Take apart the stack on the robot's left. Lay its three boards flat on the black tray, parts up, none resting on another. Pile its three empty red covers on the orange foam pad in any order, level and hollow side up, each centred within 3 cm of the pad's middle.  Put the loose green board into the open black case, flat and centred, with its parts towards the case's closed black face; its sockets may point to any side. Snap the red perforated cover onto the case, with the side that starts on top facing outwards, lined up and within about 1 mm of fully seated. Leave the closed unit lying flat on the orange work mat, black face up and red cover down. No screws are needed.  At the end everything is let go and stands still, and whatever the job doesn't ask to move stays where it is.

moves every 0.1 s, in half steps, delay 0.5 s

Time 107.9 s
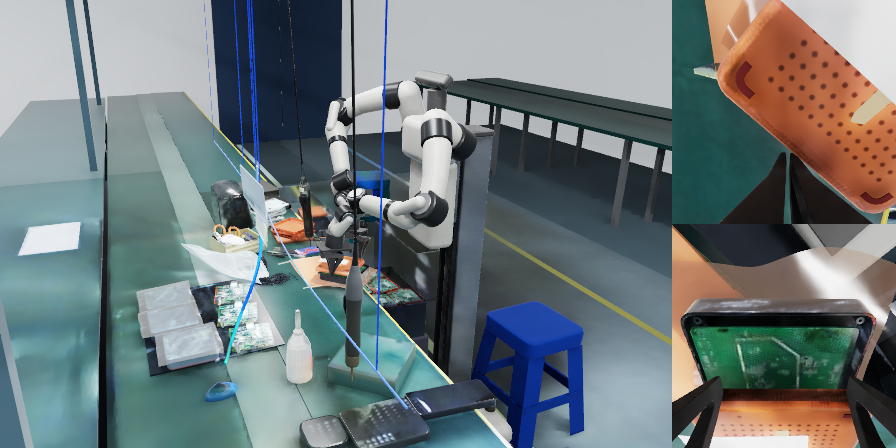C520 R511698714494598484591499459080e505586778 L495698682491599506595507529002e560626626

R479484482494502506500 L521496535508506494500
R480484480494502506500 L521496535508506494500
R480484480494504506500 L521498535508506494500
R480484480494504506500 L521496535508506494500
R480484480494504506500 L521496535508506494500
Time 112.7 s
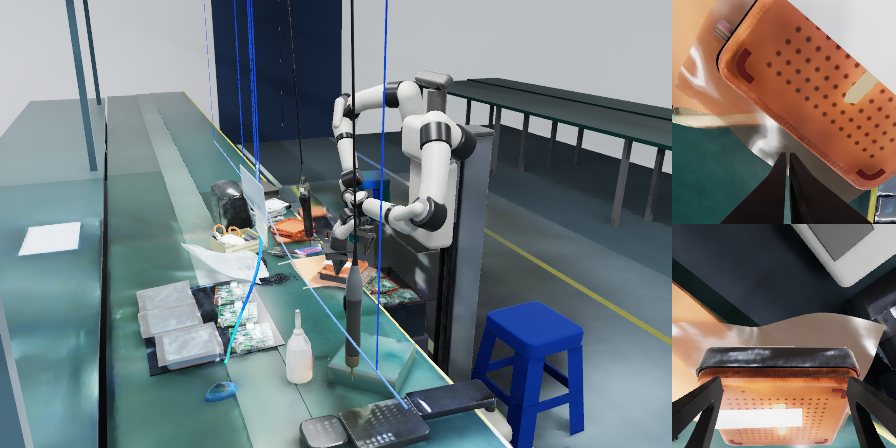C520 R514697722490597479591500459080e511583787 L498700688492599511596504527002e561630628

R478488568492552512500 L572502526570450483500
R478488568492550512500 L578510532573448481500
R482488568492548510500 L571502532576442483500e619462464
R485492560494542511500 L562502522576434485500e621454469
R489496555493538513500 L568516518573432479500e619454481
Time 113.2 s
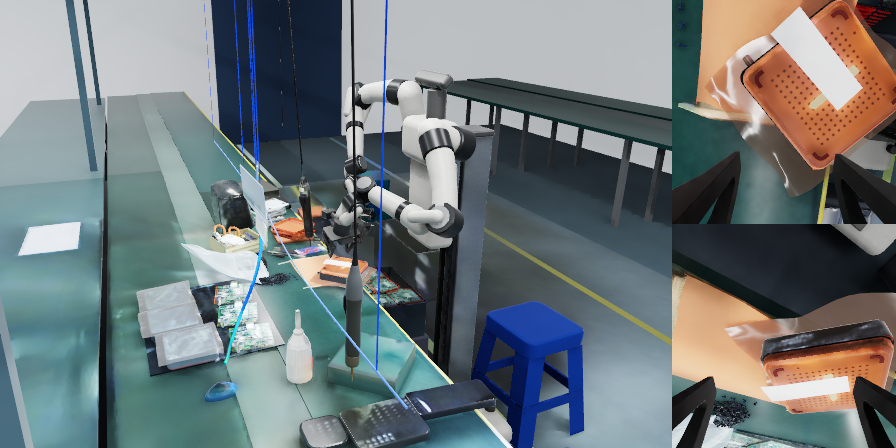C520 R509690732477595478575503434088e523575798 L500685690489591540587490548059e574634624

R496508552491528514500 L574536518560444475500
R500518553491522518500 L563530525556450480500
R510540548490504522500 L560532523555446482500
R525556537491488524500e475560506 L560540523555444482500e558492523
R531556522493484519500e473564505 L560546523556444480500e550502533
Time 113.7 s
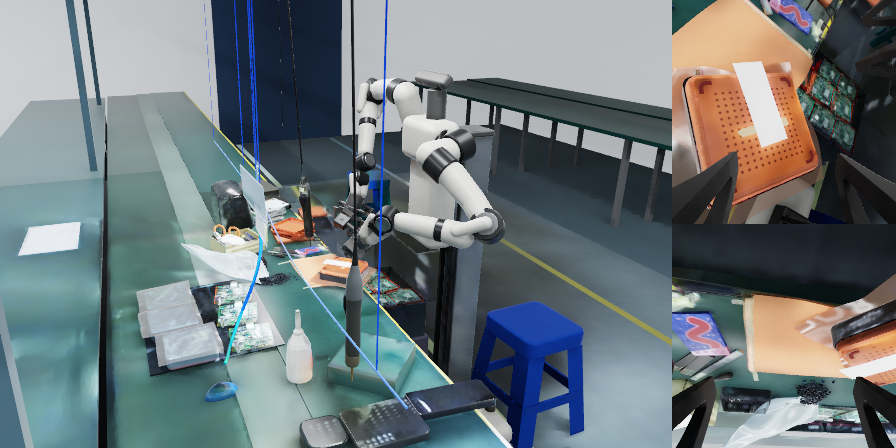C520 R503687746457589482541501409088e535573806 L513685694463552577551443564060e604636623

R531544509493490513500 L556540520555446482500
R516522510498496506500 L538532518552448487500
R504506499 L532532522549452488500
R498498495 L507532517541456498500e521540567
L486534514537460505500e501550568
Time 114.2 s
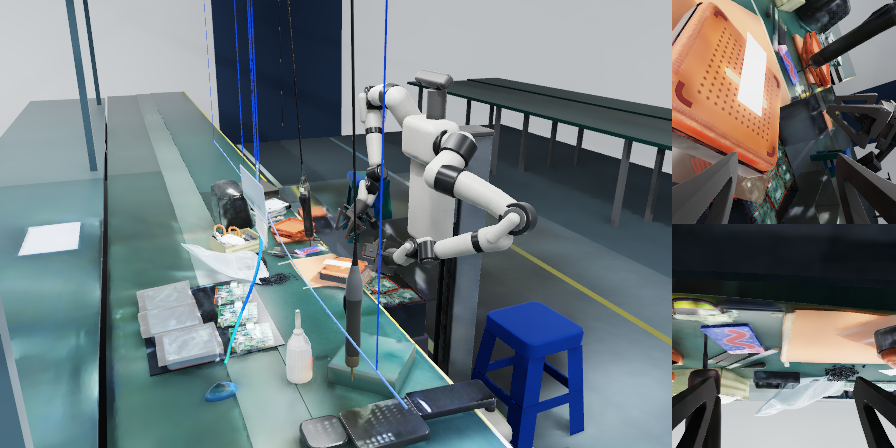C520 R505696755440576473541500409088e534580807 L527694699430523567512410543060e623634629

L468526506522472510500
L457512495512480513500
L475500499507490509500e483520513
L489496500505498504500e484506492
L494492498
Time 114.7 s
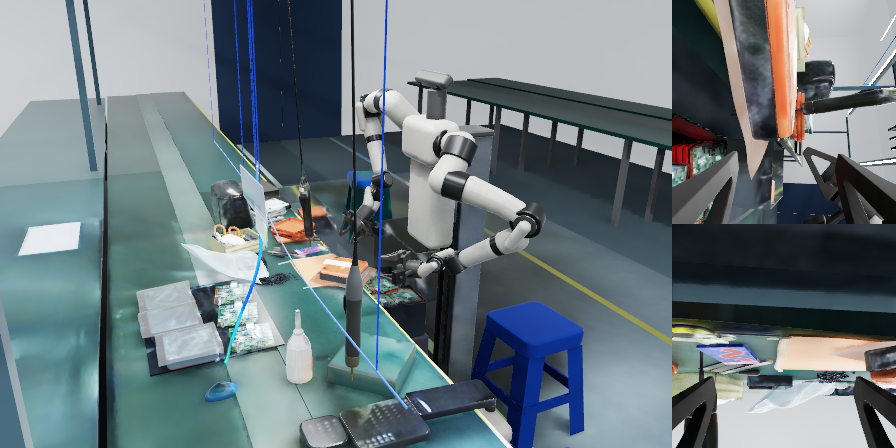C520 R507699757439574472543501410088e531585807 L534704703410509542493401508060e633640643

L497496497
L499496497
L499496497
hold
hold
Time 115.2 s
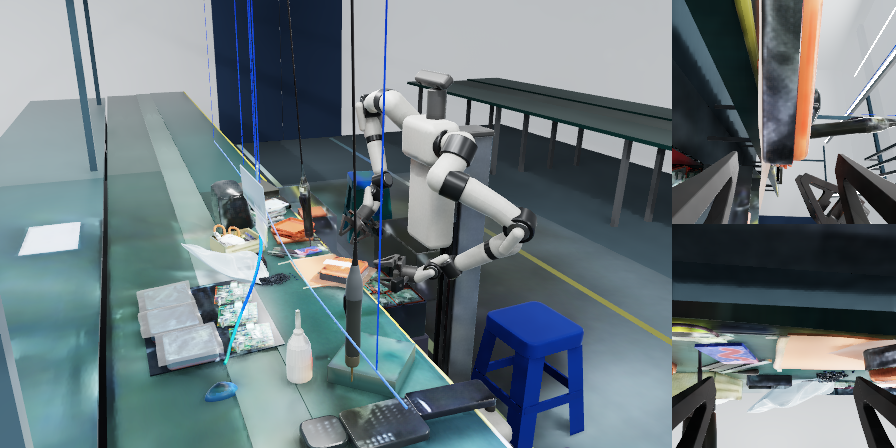C520 R507699756439574472543500410088e531585807 L529707704405502531498400499060e631647651

hold
hold
L490498505
L480500510
L466500513
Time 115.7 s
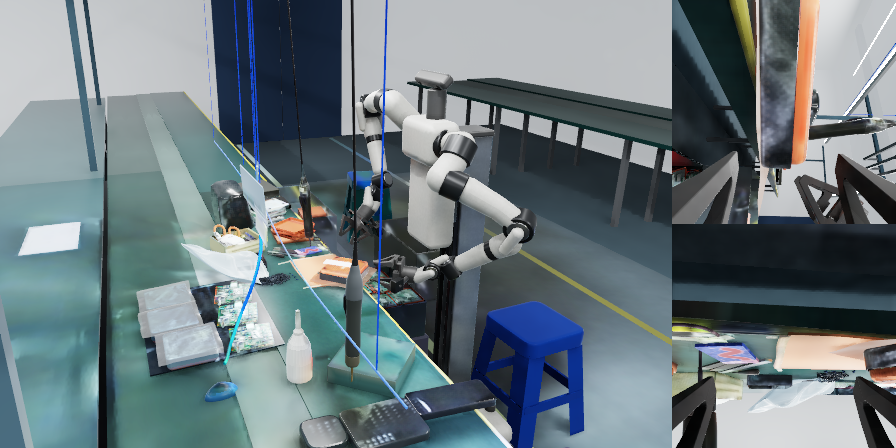C520 R507699756439574472542500409088e531585807 L529707703405501531499400499060e631647650

L460502516e463520495
L458500517e458520493
L454502505
L457500502
L467500509
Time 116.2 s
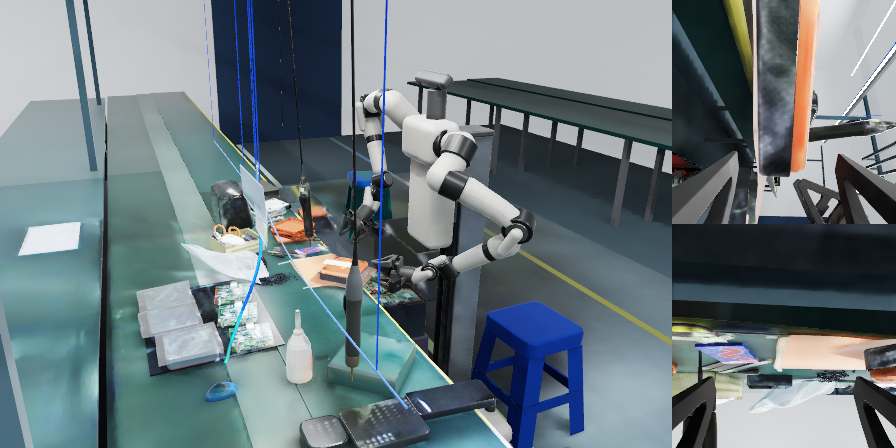C520 R507699756439574472542500409088e531585807 L525707704405501531499400499060e629649651

L485502507
L495500507
L500502506498500499460
L501502504498500499460
L501502504499500497460e493500495
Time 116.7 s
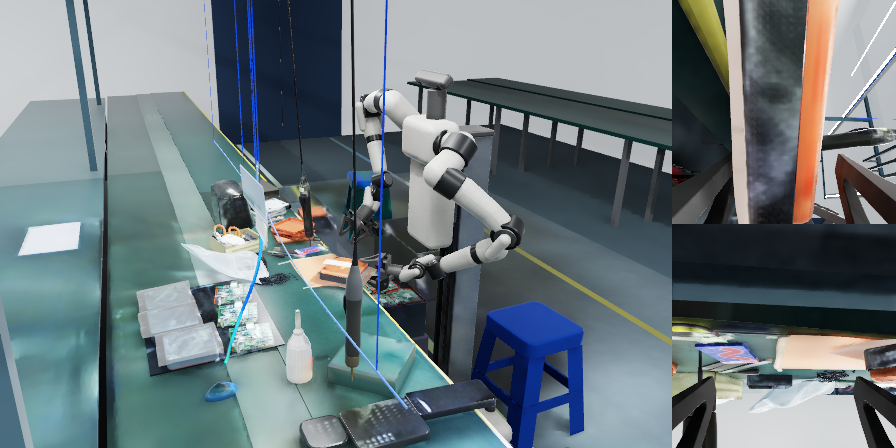C520 R507699756439574472542500409088e531585807 L517707706405500531500400499060e623652652

L501500503501500498464e494500494
L500500500500500500464
L498500495500498500464
L499502497
hold
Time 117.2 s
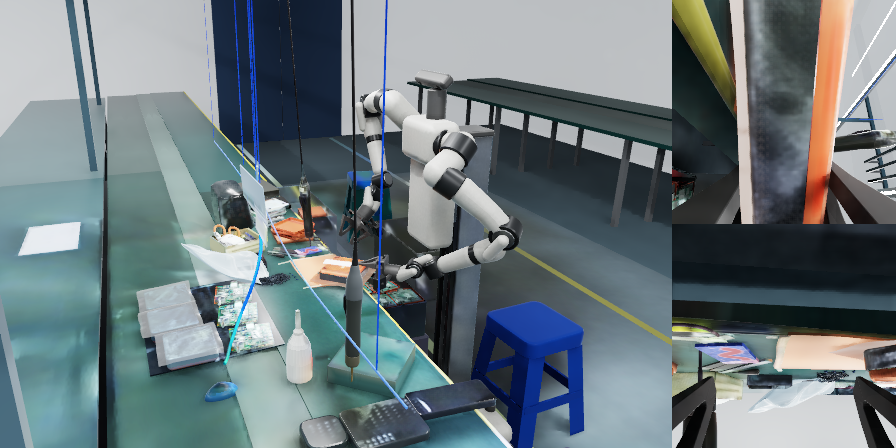C520 R507699756439574472542500409088e531585807 L515707707405500531499400499036e622653653

hold
hold
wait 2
L501486498
L501472498
L497452501491504507490
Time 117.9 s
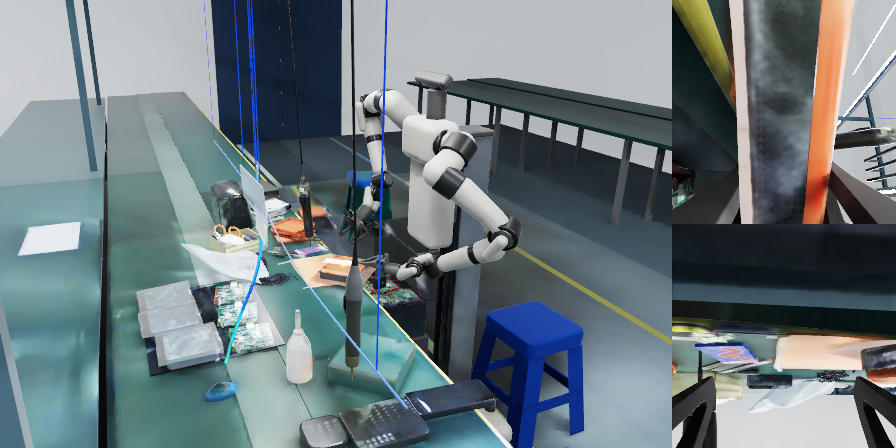C520 R507699756439574472542500409088e531585807 L515706709405501532499400499036e621653652

L492434506486506516490
L490442509477510522490
L485458505472510526490
L482468504463512533490
L482472504457514538490
L479470505453516543490
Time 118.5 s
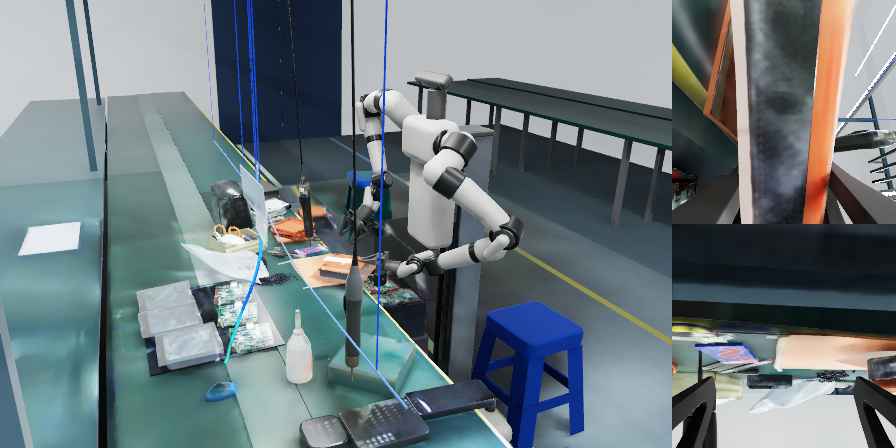C520 R507699756439574472542500409088e531585807 L515700707405500532502400505036e621652650

L476468502450516546490
L475468504450518546490
L477470505452518545490
L477472505452516546490
L477474505452516546490
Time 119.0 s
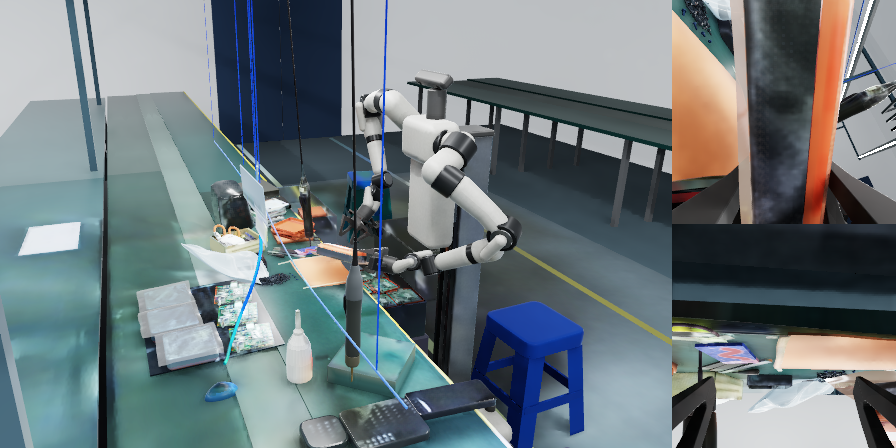C520 R507699756439574472542500409088e531585807 L512694708410489542526409532036e619652647

L476476506452518546490
L475478504452518546490
L473482503453516547490
L473484505455516548490
L473486505455516548490
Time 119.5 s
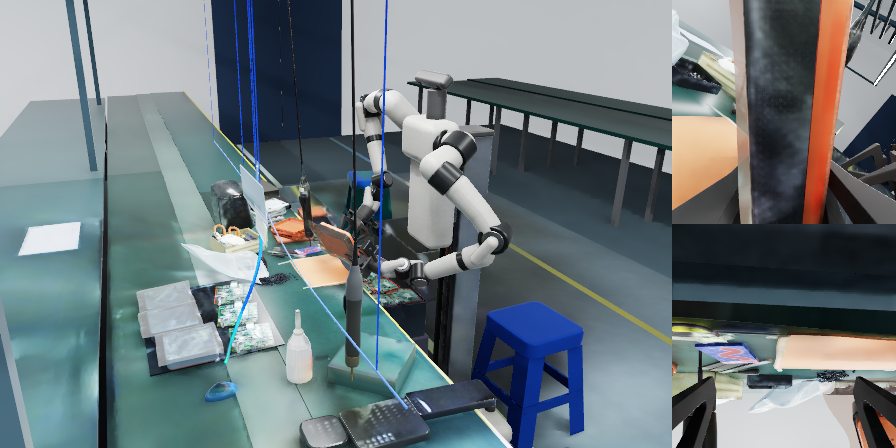C520 R507699756439574472542500409088e531585807 L507689708423481561561448560036e612654645

L473486505455516548490
L471488504455518548490
L471490504455518548490
L470492502455516548490
L469494504457516548490
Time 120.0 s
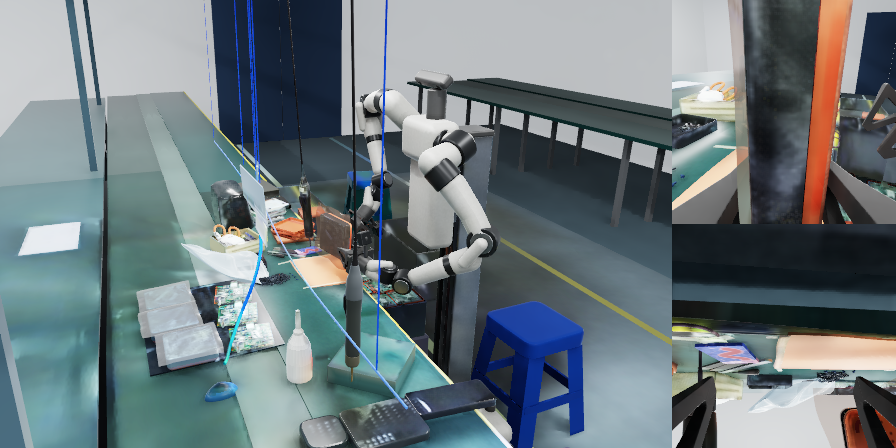C520 R507699756439574472542500409088e531585807 L502686708441483579580504560036e603656644

L471496504460516545490
L470496502462514542490
L470494502465510538490
L472496501470508536490
L473500503469510540490
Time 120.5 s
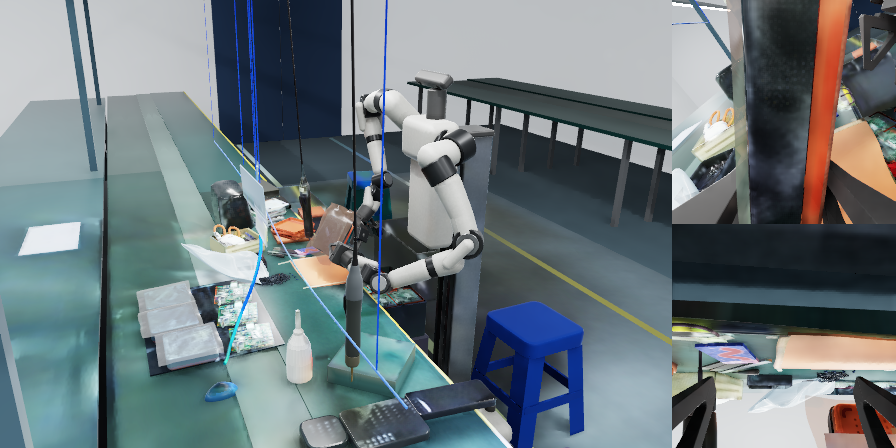C520 R507699756439574472542500409088e531585807 L496686709460499592572562532036e591658645

L468502501466510543490
L463510502466506543490
L464516504467504544490
L472510507477502534490
L482506508487500523490
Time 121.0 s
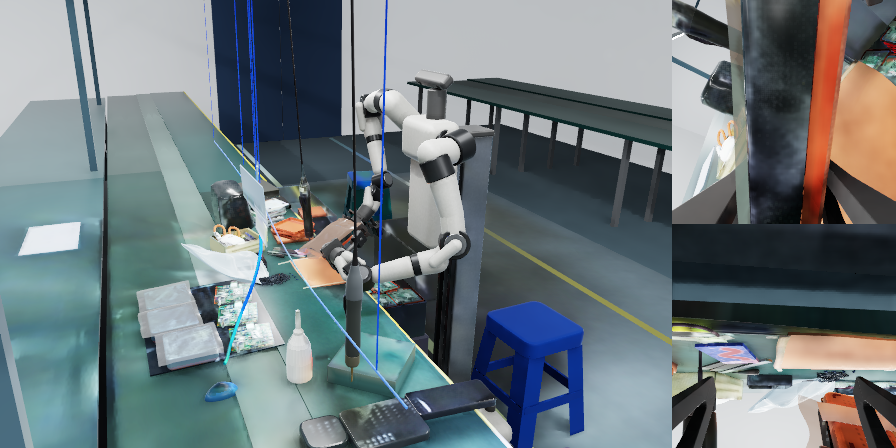C520 R507699756439574472542500409088e531585807 L491688709468518593547588499036e582660649

L490502505495498513490e498496489
L492504504e497492480
L496508499
L489512494
L491512497
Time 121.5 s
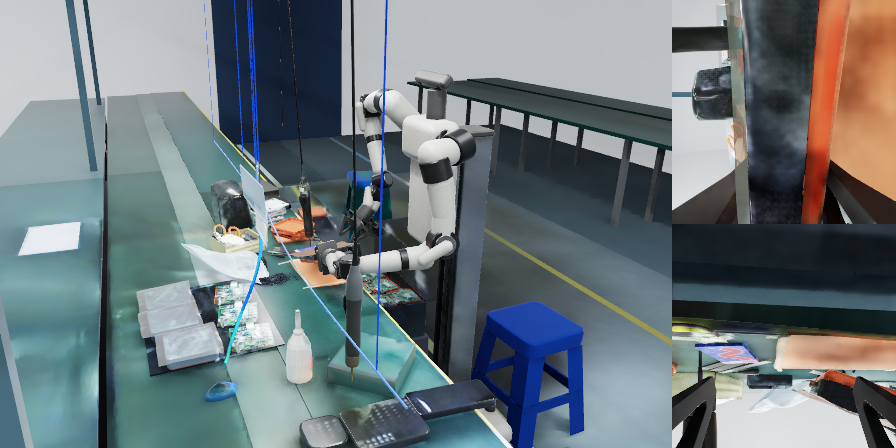C520 R507699756439574472542500409088e531585807 L485694708465532588518594473036e577662657

L490510499
L491502495499498502514
L495502490496498501512
L499504485491498497525
L504508484487498495516e506492477
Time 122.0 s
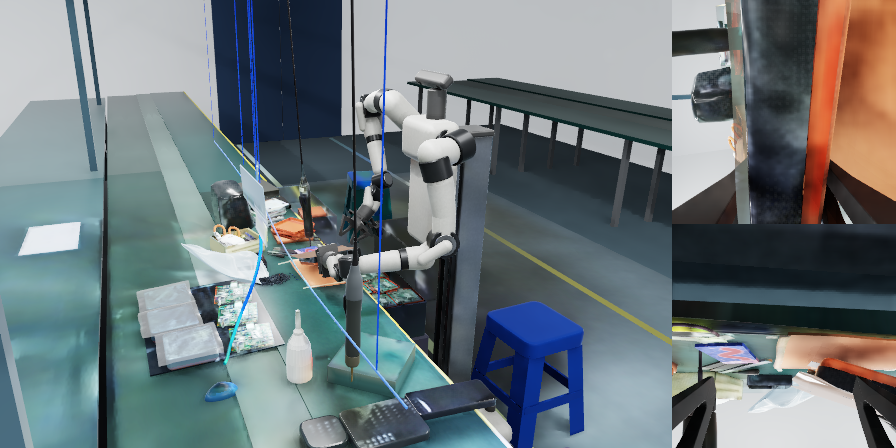C520 R507699756439574472542500409088e531585807 L486699708464533587518594472036e577662655

L502504488485500495508e506492477
L498508489479500493500
L494500494481498493500
L495498496482498496500
L500502489488498498500
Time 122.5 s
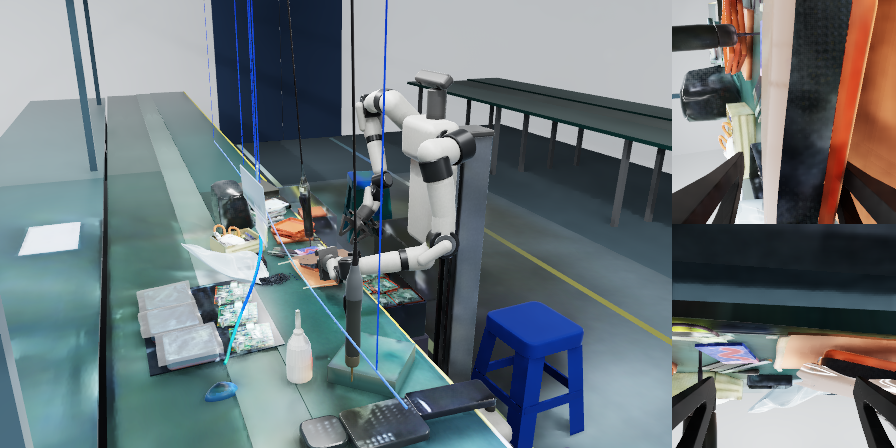C520 R507699756439574472542500409088e531585807 L486700706465536586520593469060e577661654

L502502484492498499500
L503502480
L502500482
L503492480
L505482480
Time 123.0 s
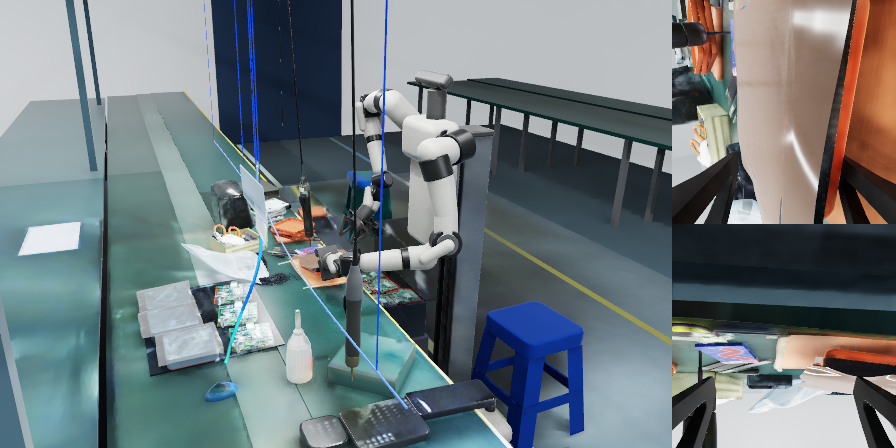C520 R507699756439574472542500409088e531585807 L487702705469550581526587457060e578660651

L512472472
L519470460
L517462447
L515456441
L508456443
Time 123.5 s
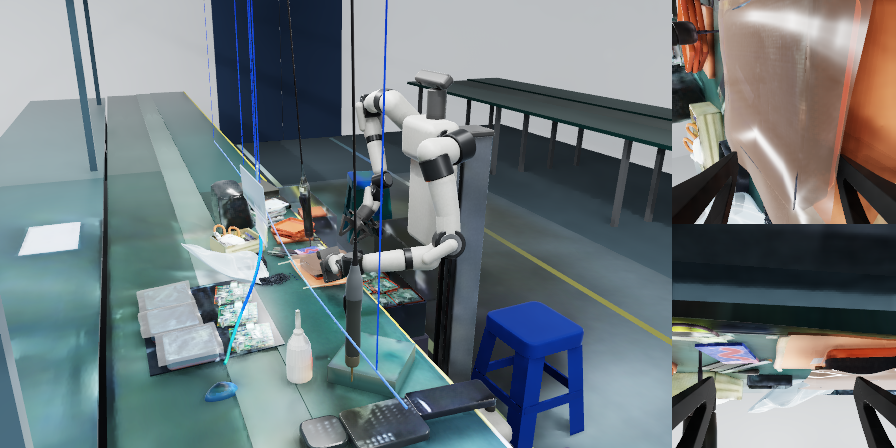C520 R507699756439574472542500409088e531585807 L489701701468551580527585456060e580659648

L502456448e504460448
L500470464e501468460
L497480471
L496488488
L497494497
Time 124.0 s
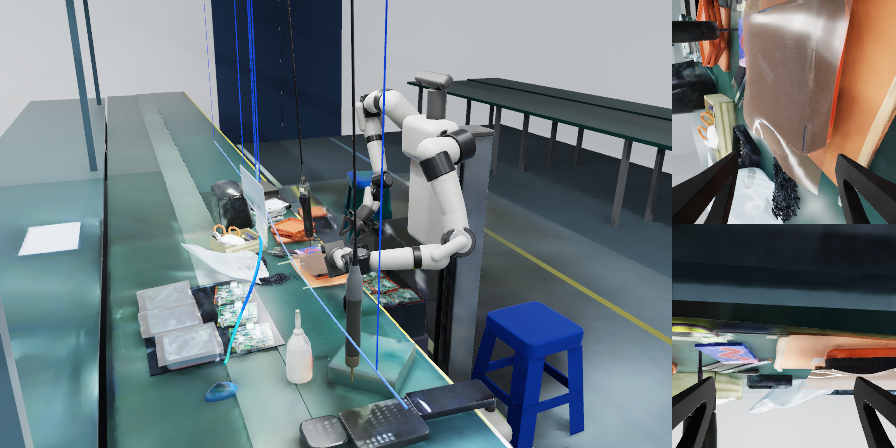C520 R507699756439574472542500409088e531585807 L492691690468550580527586457060e585655639

L496498501
L496498501
L494498500
hold
hold
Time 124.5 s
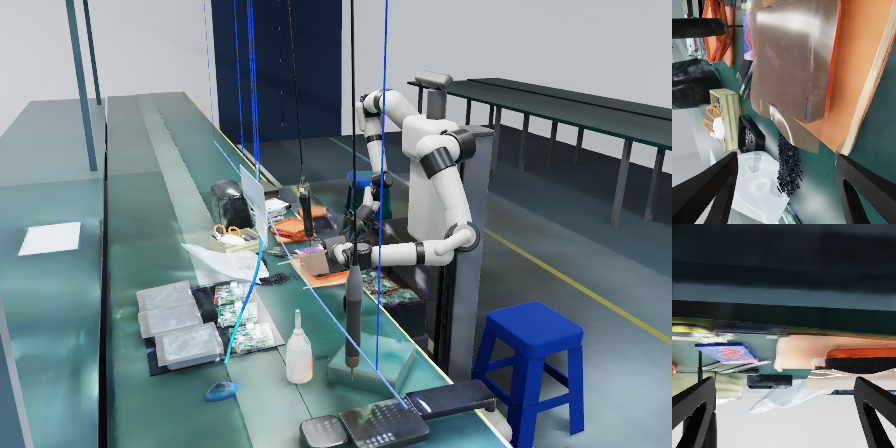C520 R507699756439574472542500409088e531585807 L493686682469552580527585455060e585649631

hold
hold
hold
hold
hold
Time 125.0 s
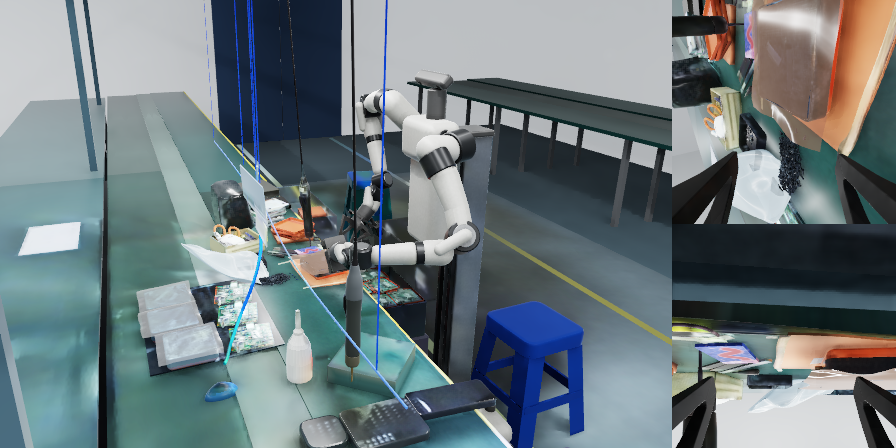C520 R507699756439574472542500409088e531585807 L493685682468552580527585455060e585649631

hold
hold
hold
hold
hold
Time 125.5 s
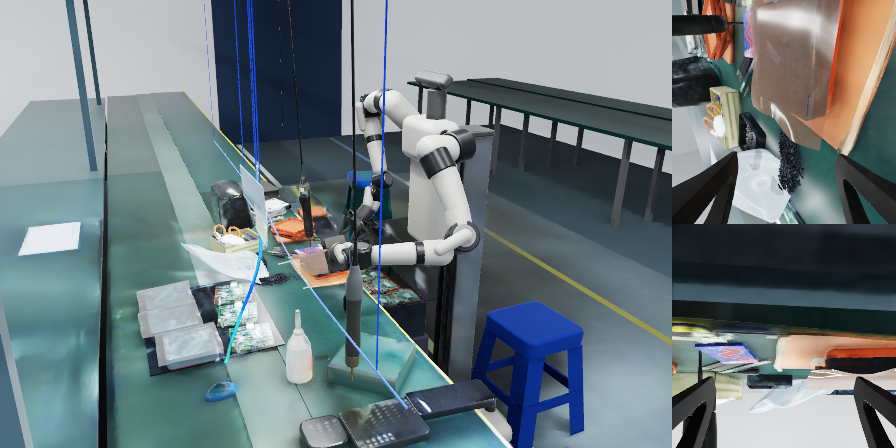C520 R507699756439574472542500409088e531585807 L493685682468552579527585455060e585649631

hold
hold
hold
hold
hold
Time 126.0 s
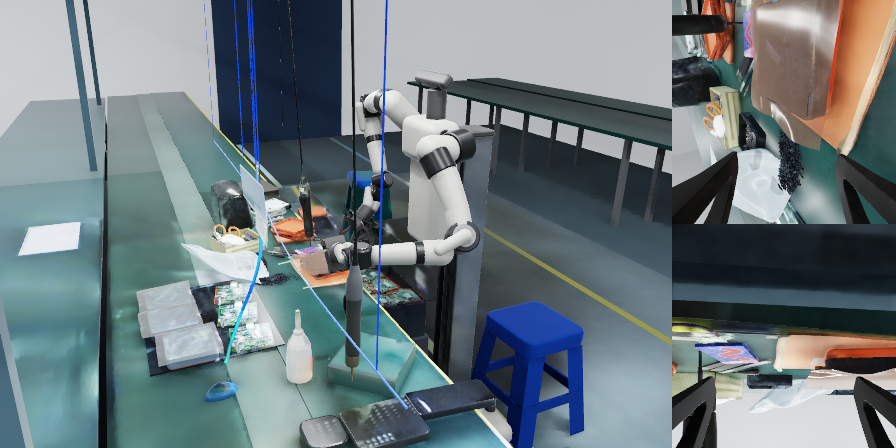C520 R507699756439574472542500409088e531585807 L493686682468552579527585455060e585649631

done
